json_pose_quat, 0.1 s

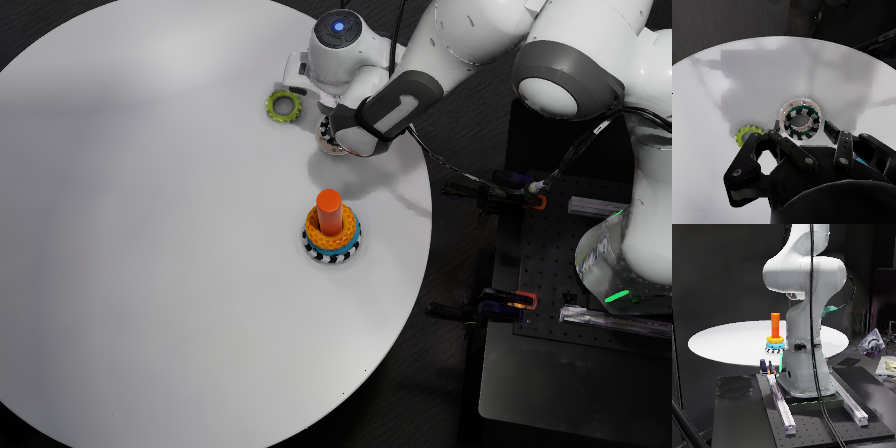R 509 -190 44, 0 0 -100, -66 75 0, 78. Camera 413 429 1489, 5 -29 -96, -99 -15 0
{"arm": {"position": [0.509, -0.190, 0.044], "rotation": [0.001, -0.353, 0.935, 0.000], "gripper": 0.078}}

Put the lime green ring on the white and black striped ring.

{"arm": {"position": [0.517, -0.193, 0.064], "gripper": 0.088}}
